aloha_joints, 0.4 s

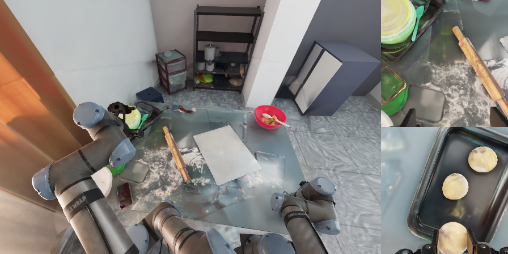R joints -104 -65 -150 -55 90 34, 203 -467 65, 0 0 -100, -75 -67 0, 36. L joints -44 -54 -110 -86 71 42, 373 350 426, 47 2 -88, 1 -100 -1, 87. Camera -71 48 992, 67 4 -74, 5 -100 0
[-0.763, -0.936, -1.912, -1.504, 1.236, 0.740, 1.00, -1.807, -1.128, -2.621, -0.964, 1.571, 0.598, 0.41]

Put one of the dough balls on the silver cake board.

[-0.763, -0.936, -1.912, -1.504, 1.236, 0.740, 1.00, -1.754, -1.126, -2.616, -0.970, 1.571, 0.650, 0.41]
